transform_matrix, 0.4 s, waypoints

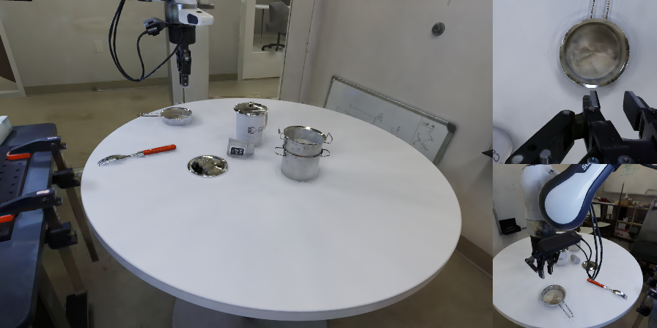R 545 304 122, -1 0 -100, 10 99 0, 31. Camera 311 -599 393, 39 76 -52, 90 -43 6
matrix: -0.994 0.104 -0.011 0.545 0.104 0.995 -0.001 0.304 0.011 -0.003 -1.000 0.122; gripper: 0.031

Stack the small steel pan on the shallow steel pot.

matrix: -0.994 0.113 -0.004 0.520 0.113 0.994 -0.004 0.342 0.004 -0.004 -1.000 0.068; gripper: 0.030
